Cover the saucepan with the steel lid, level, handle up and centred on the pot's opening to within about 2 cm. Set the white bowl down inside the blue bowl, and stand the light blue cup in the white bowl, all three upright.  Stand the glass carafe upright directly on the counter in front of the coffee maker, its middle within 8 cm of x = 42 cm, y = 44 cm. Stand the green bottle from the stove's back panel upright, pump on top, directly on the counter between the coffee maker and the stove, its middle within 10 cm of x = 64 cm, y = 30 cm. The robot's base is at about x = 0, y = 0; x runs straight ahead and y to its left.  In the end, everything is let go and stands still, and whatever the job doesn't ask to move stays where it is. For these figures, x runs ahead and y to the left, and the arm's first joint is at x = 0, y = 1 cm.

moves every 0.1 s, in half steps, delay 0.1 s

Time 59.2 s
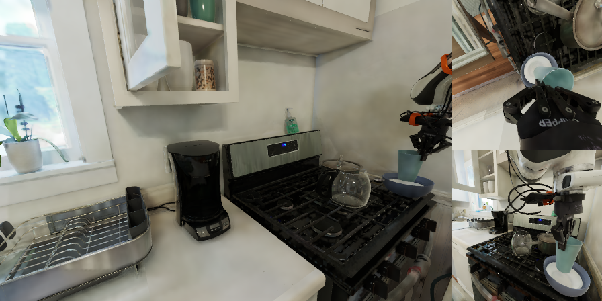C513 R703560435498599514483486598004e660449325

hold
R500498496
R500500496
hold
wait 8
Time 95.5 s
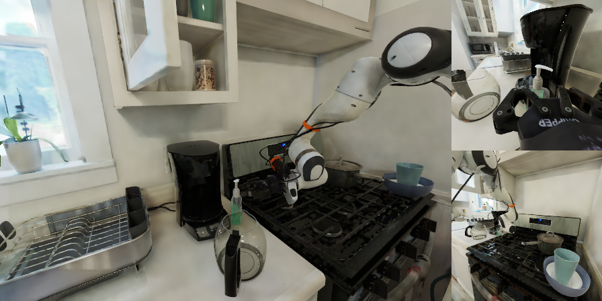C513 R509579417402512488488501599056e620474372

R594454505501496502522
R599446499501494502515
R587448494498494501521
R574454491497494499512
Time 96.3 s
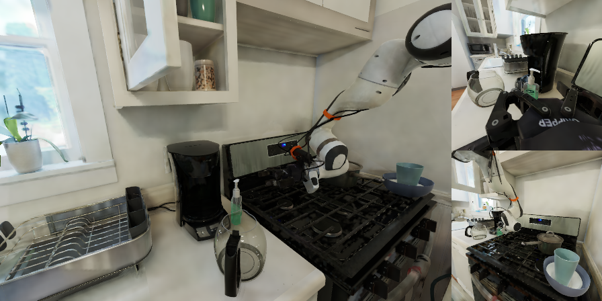C513 R529570421401512491490498600087e630465366

R502498487496492500500
R500498488496492500500
R500498493497494499500
hold
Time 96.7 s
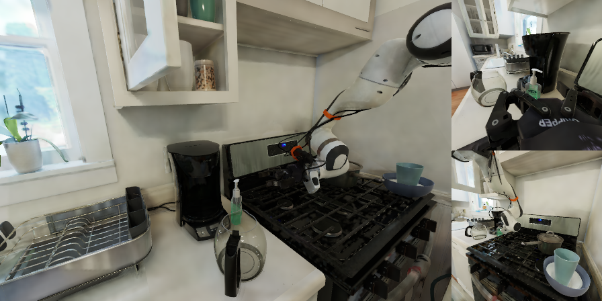C513 R530569419401512488488500599087e630465366

hold
R499498505
R499498505
R498498504
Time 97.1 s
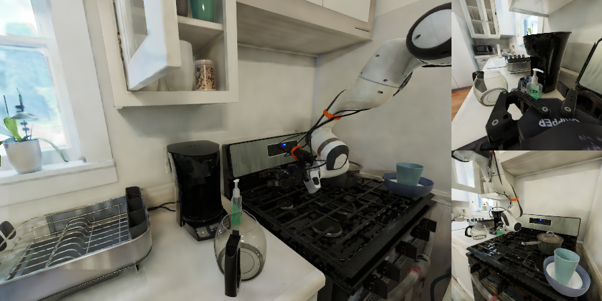C513 R530569418402512487487500599087e630465366

R497500502
hold
hold
hold
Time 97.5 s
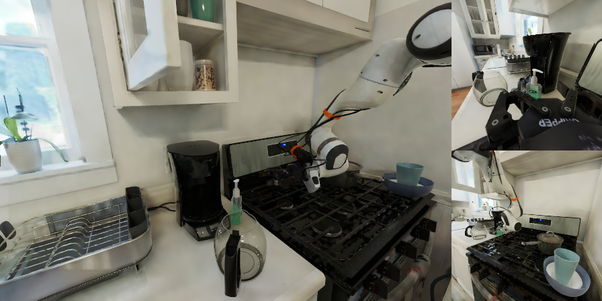C513 R530569419402512487487500599087e630465366

hold
hold
hold
hold
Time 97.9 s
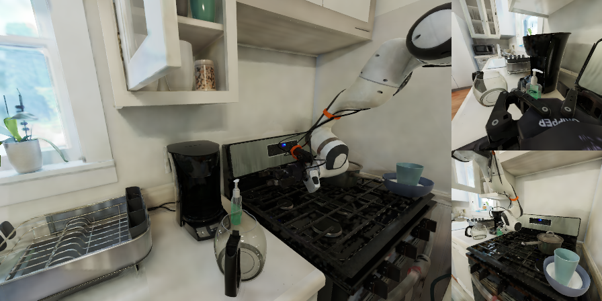C513 R530569419402512487487500599087e630465366

hold
hold
hold
hold
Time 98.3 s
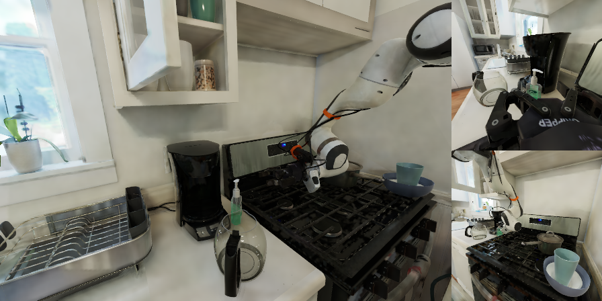C513 R530569419402512487487500599087e630465366

hold
hold
hold
hold
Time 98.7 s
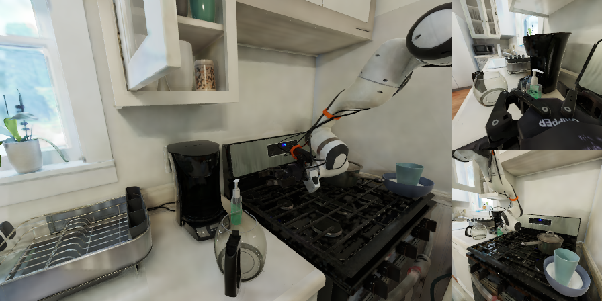C513 R530569419402512487487500599087e630465366

done
